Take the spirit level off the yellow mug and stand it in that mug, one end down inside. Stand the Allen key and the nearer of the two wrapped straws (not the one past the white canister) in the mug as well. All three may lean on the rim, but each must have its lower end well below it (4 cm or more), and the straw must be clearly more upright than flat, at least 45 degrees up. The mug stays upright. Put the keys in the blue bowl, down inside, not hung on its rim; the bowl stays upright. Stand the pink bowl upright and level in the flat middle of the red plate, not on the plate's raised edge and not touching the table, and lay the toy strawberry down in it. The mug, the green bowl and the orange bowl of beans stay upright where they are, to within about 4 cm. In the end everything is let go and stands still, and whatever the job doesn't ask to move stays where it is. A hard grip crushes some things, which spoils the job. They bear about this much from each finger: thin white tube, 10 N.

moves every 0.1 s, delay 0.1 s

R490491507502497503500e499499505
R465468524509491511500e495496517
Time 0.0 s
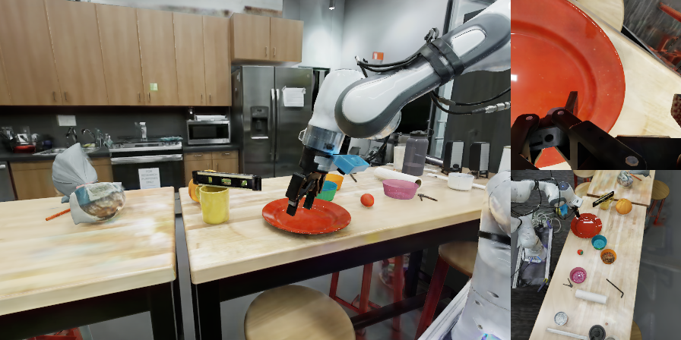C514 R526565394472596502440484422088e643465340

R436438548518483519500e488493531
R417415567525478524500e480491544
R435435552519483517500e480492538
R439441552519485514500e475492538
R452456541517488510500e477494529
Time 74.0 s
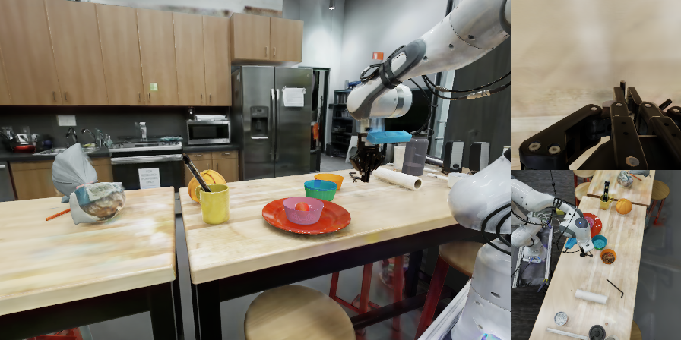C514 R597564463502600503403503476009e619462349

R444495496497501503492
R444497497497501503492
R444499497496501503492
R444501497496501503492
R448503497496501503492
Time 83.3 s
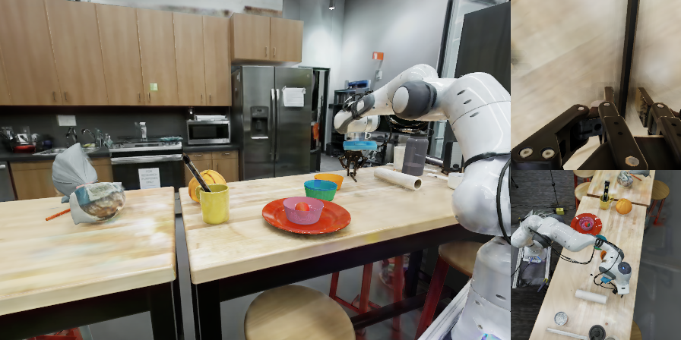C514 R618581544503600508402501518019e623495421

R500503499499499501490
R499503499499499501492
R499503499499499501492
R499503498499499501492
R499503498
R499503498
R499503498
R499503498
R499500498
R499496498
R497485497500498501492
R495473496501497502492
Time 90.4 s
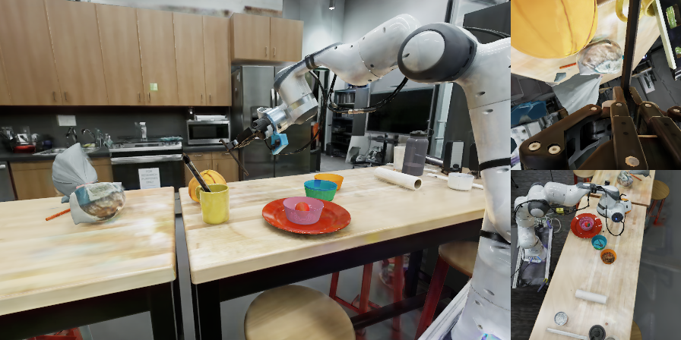C514 R474530456415539464520461410009e598474387

R478472439506492520492e506488476
R484475446505494518492e508489478
R490478454504496516492e508490480
R495482462503497513492e509491483
R500487471502498509492e509491485
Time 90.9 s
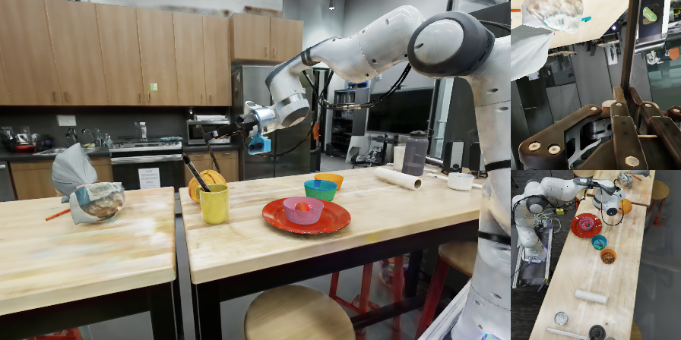C514 R461518436412519456540478411009e596472381

R505492480500500505492e510492488
R508497487e510493490
R511500492
R512501494
R511502494
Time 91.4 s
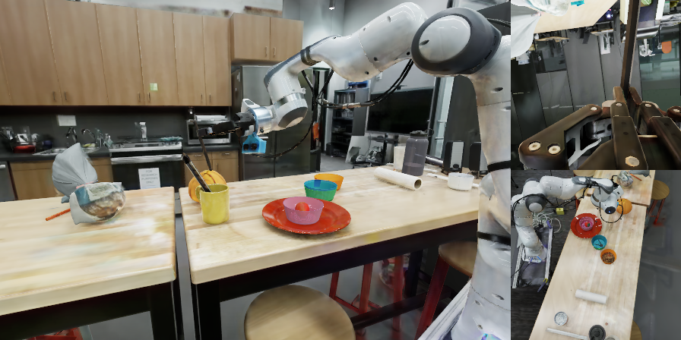C514 R459515431412513454543483411009e596471379

R511502494
R511502493
R510502494
R507501495
R504502498
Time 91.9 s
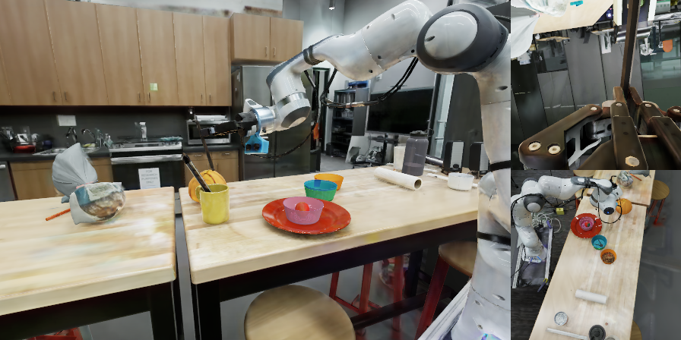C514 R461515430412513455543482411009e598470378

R501502500
R498502502
R497502502
R496501502
R497501502
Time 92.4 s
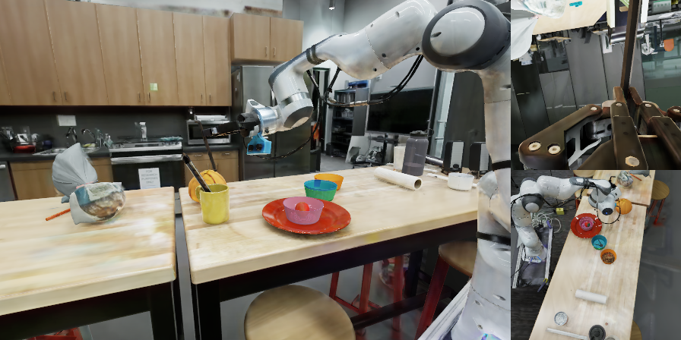C514 R463515429411513455542481411009e599469377

R497500502
R498500502
R498500502
R498500502
R498500502
R498500502
R498500502
R498501501
R498502501
R498502501
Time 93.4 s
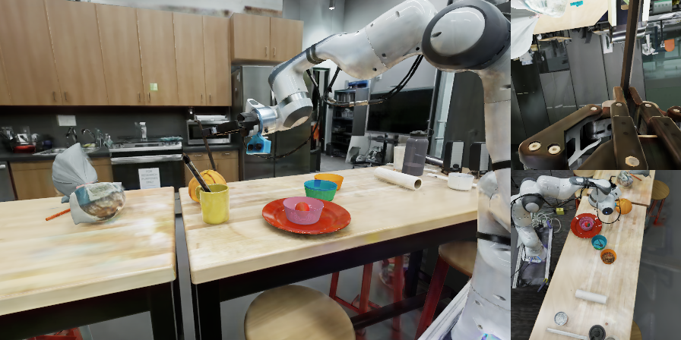C514 R462515429411513456542481411009e599470377

R499502501
hold
hold
hold
hold
